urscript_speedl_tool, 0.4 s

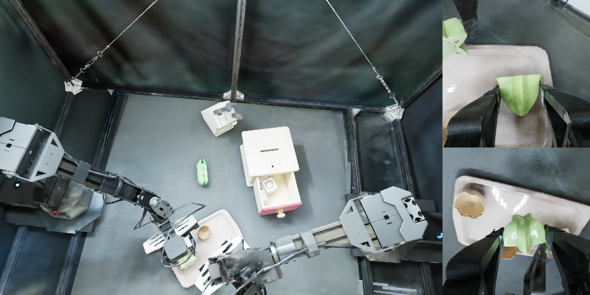R 5 859 57, -7 99 12, -70 4 -71, 41. L -87 894 66, 36 73 -57, -84 -1 -54, 41. Camera 940, 2 91 42, 100 -2 0

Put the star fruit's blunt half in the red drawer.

speedl(in_tool([0.005, -0.136, -0.056, 0.04, 0.18, 0.34]), a=5) # right
rq_move(141) # right
speedl(in_tool([0.012, 0.014, 0.020, 0.00, 0.00, 0.00]), a=5) # left
rq_move(255) # left
